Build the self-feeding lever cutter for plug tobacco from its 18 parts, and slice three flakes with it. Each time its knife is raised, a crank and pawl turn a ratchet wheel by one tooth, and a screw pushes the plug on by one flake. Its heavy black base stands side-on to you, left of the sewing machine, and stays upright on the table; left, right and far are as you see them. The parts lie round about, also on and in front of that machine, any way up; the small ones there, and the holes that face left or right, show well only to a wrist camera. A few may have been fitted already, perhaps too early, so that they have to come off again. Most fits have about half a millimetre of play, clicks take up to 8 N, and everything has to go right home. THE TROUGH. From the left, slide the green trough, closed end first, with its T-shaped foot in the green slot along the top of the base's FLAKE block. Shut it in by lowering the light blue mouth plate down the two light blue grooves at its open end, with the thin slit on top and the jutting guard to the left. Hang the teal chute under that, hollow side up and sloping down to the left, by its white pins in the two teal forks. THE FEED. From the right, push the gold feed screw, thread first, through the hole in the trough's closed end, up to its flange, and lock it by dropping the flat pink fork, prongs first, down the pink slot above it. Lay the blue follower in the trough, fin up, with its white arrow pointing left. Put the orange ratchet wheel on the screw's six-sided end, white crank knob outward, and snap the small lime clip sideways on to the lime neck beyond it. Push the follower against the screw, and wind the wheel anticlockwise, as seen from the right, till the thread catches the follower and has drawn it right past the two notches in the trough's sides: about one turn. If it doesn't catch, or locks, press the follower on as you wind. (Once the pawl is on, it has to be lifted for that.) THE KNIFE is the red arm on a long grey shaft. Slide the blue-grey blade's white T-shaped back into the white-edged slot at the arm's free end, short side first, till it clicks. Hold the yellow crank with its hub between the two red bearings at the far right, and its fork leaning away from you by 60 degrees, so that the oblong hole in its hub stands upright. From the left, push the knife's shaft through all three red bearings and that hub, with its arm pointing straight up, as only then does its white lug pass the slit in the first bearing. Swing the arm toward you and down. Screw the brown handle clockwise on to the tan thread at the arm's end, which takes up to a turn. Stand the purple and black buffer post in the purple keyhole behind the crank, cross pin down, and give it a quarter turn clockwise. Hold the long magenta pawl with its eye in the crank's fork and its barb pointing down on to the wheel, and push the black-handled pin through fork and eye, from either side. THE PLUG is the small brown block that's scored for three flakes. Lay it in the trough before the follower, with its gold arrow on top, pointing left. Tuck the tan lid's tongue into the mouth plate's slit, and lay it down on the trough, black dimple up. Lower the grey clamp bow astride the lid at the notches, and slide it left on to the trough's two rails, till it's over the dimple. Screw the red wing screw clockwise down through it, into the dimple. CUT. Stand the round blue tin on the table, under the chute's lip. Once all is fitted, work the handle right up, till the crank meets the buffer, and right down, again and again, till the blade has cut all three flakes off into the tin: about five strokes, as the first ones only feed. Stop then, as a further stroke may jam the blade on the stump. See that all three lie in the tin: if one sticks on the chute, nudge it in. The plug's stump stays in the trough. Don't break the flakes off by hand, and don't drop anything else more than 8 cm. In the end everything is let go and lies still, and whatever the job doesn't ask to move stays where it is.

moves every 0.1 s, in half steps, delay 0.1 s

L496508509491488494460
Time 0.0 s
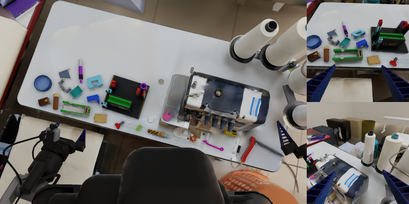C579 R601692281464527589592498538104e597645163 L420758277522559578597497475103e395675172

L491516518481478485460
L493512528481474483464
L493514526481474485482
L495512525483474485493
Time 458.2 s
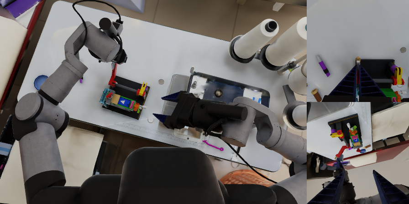C579 R502720289432570521455483412063e610684241 L461754343507598521594500467013e423680277

hold
hold
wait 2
L497496493
L495494487
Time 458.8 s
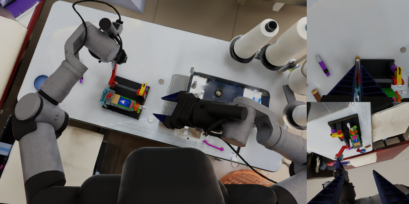C579 R502720289432570521455483412063e610684241 L461753343507598521595500467011e422680276

L495492485
L497490484
L498494490500500500489
L501498496500500500489
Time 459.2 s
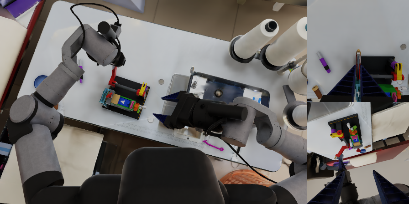C579 R502720289432570521455483412063e610684241 L459752340507598521595500467003e419680275

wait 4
L500498502
L500496502
L500502500
L499508496
L499512492
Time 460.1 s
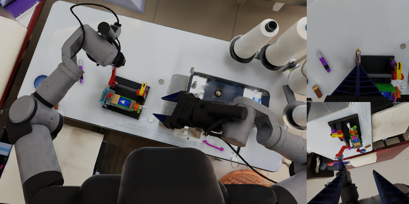C579 R502720289432570521455483412063e610684241 L459752340507598521595500467002e419681275

L498512490
L499512492
L499514492
L499510494
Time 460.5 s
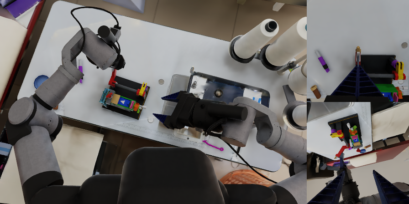C579 R502720289432570521455483412063e610684241 L459755338507598521595500468002e418682274

L499508496
L499508494
L499510494
L499510494
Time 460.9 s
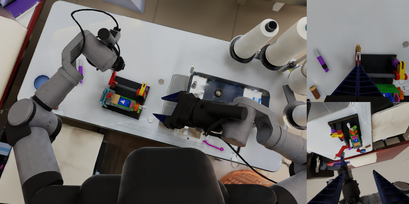C579 R502720289432570521455483412063e610684241 L459756337507598521595500468002e417683273

L499510494
L499510494
L499506496
L500504498
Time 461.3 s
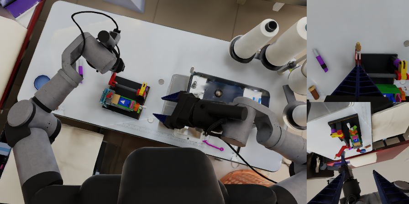C579 R502720289432570521455483412063e610684241 L458757336507598521595500468002e416683272

L500504498
L500504498
L500504498
L500504498
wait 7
L500502500500500500514
L500500502500500500511
L500498502500500500508
L503494504
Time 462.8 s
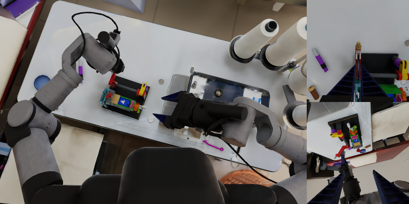C579 R502720289432570521455483412063e610684241 L458758336506598520595501468012e416683272

L502476502
L502460498
L505460517511500496500
L510472531517500493500
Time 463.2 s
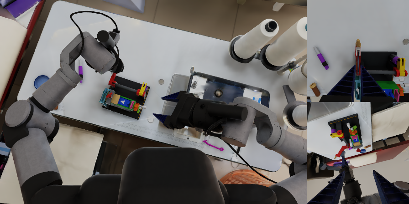C579 R502720289432570521455483412063e610684241 L458753336507597523595500468012e415683272

L508484523513500494500
L506492521509498496513
L506496521509498496513
L508496519509500496508
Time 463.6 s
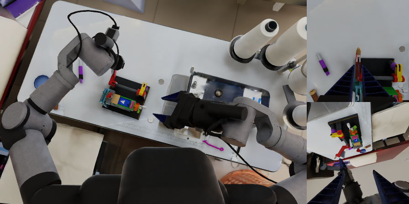C579 R502720289432570521455483412063e610684241 L460752340510595530595500468023e413683271

L505496517507500497500
L505494515507498497500
L503496516508498499500
L505496513506500499500
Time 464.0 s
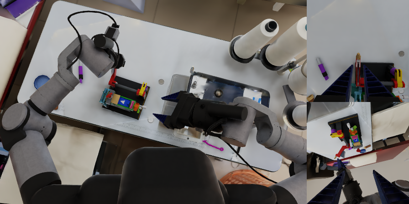C579 R502720289432570521455483412063e610684241 L460752343512593535595500469024e413684270

L505496513506500497500
L504496511
L501496508
L501494506
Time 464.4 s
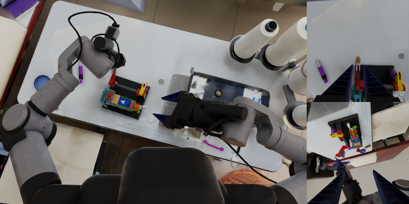C579 R502720289432570521455483412063e610684241 L461753344513592536595499469024e413685270

L501492506
L501492506
L501492506
L501494506
L501496504
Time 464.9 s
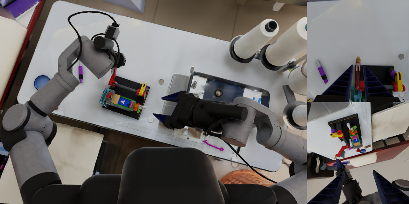C579 R502720289432570521455483412063e610684241 L461752344513592537595499469024e413685270

hold
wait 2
L501512504
L503522507
L503526506
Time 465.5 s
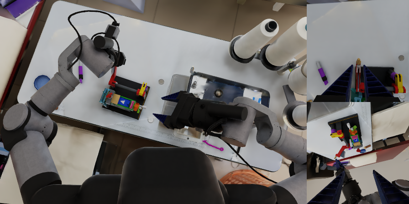C579 R502720289432570521455483412063e610684241 L461754346513592537595499469025e414685270

L501522504
L500520502500500500500
L500518502
L500514498
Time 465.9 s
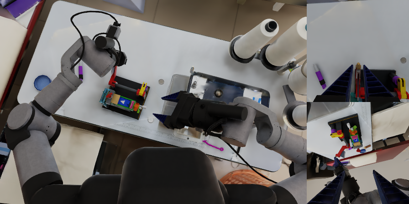C579 R502720289432570521455483412063e610684241 L462757347513592538595499469025e415686270

L500512498
L502512500
L500514500
L500514500
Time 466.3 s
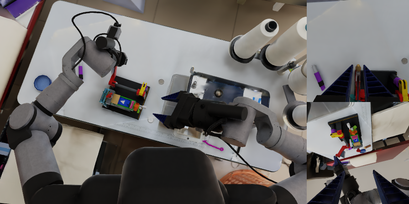C579 R502720289432570521455483412063e610684241 L462758348513592538595499469025e416687270

L500512500
L502508498500500500475
L500504498500500500475
L499504496500500500487
